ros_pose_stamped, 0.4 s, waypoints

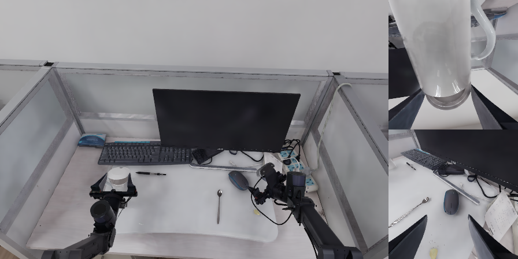R 452 -190 161, 61 60 -52, 70 -72 -1, 78. L 395 352 208, 99 12 1, -12 99 4, 87. Camera -114 0 1009, 70 7 -71, 11 -99 0
right_pose: {position: {x: 0.4518, y: -0.1905, z: 0.1613}, orientation: {x: -0.808, y: -0.326, z: -0.452, w: 0.189}}
right_gripper: {position: 0.0776}
left_pose: {position: {x: 0.3952, y: 0.3515, z: 0.2082}, orientation: {x: -0.030, y: 0.701, z: 0.056, w: 0.710}}
left_gripper: {position: 0.0873}

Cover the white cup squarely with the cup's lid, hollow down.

right_pose: {position: {x: 0.4518, y: -0.1905, z: 0.1612}, orientation: {x: -0.809, y: -0.326, z: -0.451, w: 0.189}}
right_gripper: {position: 0.0782}
left_pose: {position: {x: 0.3929, y: 0.3507, z: 0.1914}, orientation: {x: -0.029, y: 0.709, z: 0.056, w: 0.702}}
left_gripper: {position: 0.0815}
